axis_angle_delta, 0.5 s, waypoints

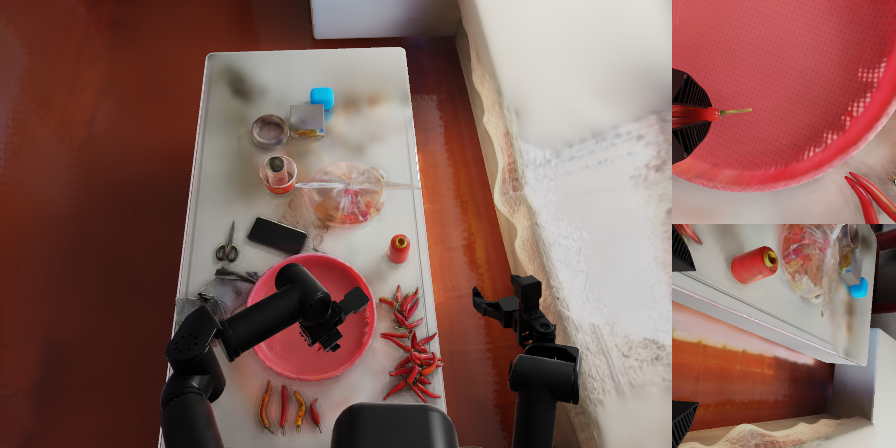R 480 -328 213, 79 23 -57, 27 -96 -1, 94. L 368 89 96, 0 -1 -100, -81 -58 0, 8. Camera 68 58 1440, 43 -1 -90, -3 -100 -1

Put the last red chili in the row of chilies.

left position: -3.8 -0.4 0.1; rotation: 0.01 -0.01 -1.00 34.9; gripper: 0.3
